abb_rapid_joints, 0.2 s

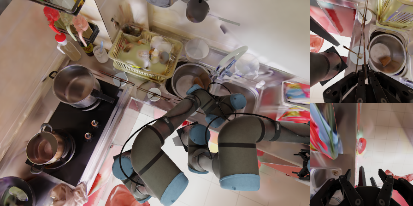R joints -205 -93 -100 -80 90 15, -331 -618 224, 0 4 -100, -76 65 3, 88. L joints -160 -111 -93 -71 107 235, 153 -344 138, 29 18 -94, 79 -60 13, 7. Camera 27 32 1171, 24 -10 -97, -38 -92 0
T_ROB_R: MoveAbsJ [-205.1,-93.0,-99.9,-80.1,90.0,15.3], vmax, fine, tool0;
T_ROB_R: g_MoveTo 87.6;
T_ROB_L: MoveAbsJ [-160.2,-111.2,-92.7,-70.6,107.5,234.6], vmax, fine, tool0;
T_ROB_L: g_MoveTo 7.2;

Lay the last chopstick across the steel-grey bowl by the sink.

T_ROB_L: MoveAbsJ [-164.9,-119.1,-86.4,-76.8,109.6,237.0], vmax, fine, tool0;
T_ROB_L: g_MoveTo 0.3;
